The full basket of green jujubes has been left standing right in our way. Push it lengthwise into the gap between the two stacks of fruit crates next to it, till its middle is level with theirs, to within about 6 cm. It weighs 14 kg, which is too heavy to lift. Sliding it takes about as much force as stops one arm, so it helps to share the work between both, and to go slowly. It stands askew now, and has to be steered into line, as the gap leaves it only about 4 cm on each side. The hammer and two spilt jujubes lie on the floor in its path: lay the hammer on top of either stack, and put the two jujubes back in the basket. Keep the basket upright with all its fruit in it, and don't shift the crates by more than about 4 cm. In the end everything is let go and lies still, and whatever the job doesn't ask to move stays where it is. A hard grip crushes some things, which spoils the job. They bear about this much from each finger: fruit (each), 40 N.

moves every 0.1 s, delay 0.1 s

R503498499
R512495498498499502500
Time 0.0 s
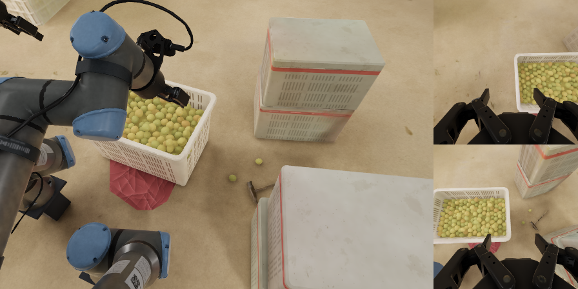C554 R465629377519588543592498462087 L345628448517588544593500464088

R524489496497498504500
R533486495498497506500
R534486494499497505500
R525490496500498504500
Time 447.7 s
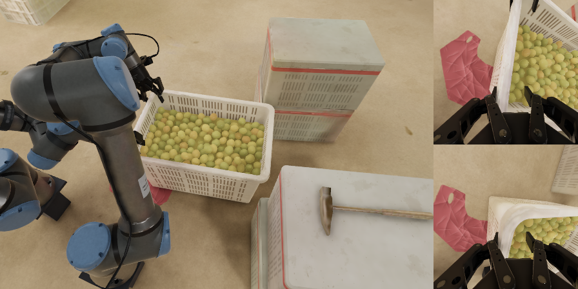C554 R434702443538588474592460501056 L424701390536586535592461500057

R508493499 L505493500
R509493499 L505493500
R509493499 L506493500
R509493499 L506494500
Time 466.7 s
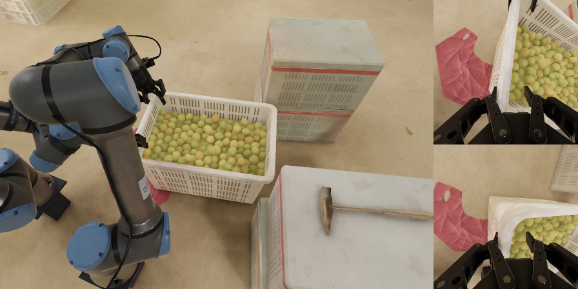C554 R436702440538588474592460500056 L428701387537586536592460501056

R507495499 L504495500
R507495499 L504495500
R508494499 L505494500
R508493499 L505493500
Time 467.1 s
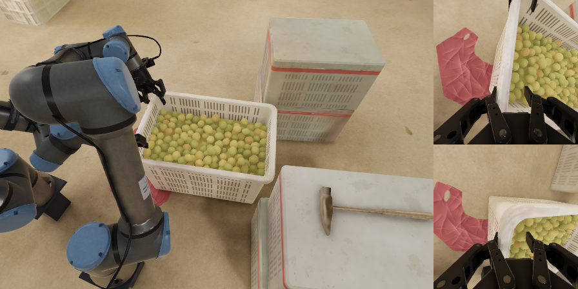C554 R436702440538588474592460500056 L428701387537586536592460501057

R508493499 L505493500
R508493499 L505493500
R508493499 L505493500
R508494499 L505494500
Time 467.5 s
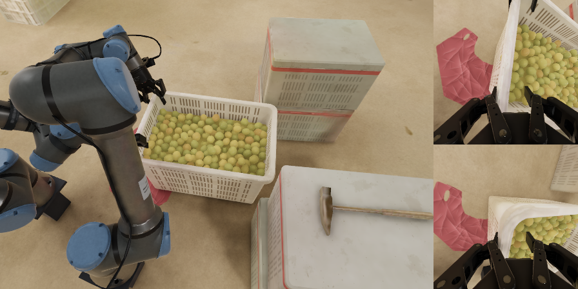C554 R437702440538588473592460500057 L428701387537586536592461501057

R508494499 L505494500
R508495499 L505495500
R508495499 L505495500
R508495499 L506495499
R509495498 L506495499
R509495498 L506495499
R509495498 L506495499
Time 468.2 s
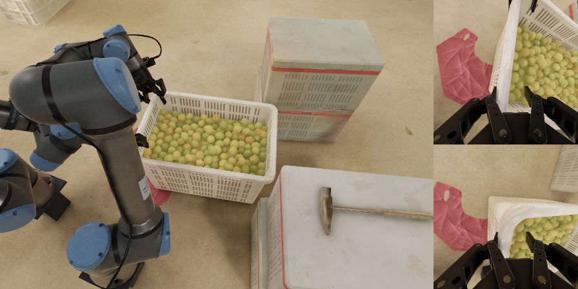C554 R437701440538588473592460500057 L428700387536586536592461501057

R509495498 L506495499
R509495499 L506495499
R509495499 L506495499
R500500500500500500500 L500500500500500500500
R500500500 L500500500
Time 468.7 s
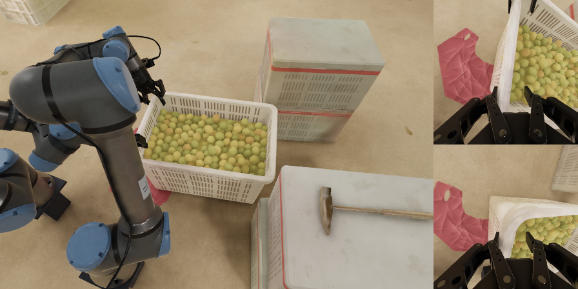C554 R436703440538588473592460501056 L427701386536586536592461501056

hold
R493501502 L497500500
R495500501
R496500501
